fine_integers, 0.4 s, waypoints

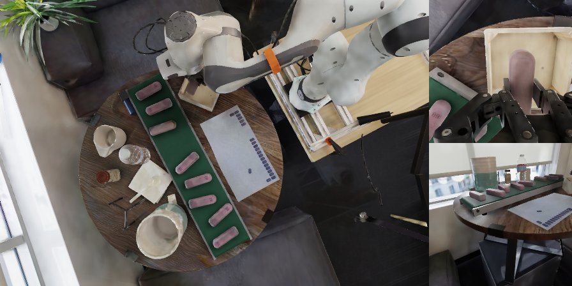R 444 -188 101, -1 1 -100, -64 77 1, 29. Camera 510 96 963, -3 -7 -100, -89 45 0
44380,-18836,10122,10649,-29515,-163,2888

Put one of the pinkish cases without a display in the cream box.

43833,-18985,9288,10940,-29468,13,41
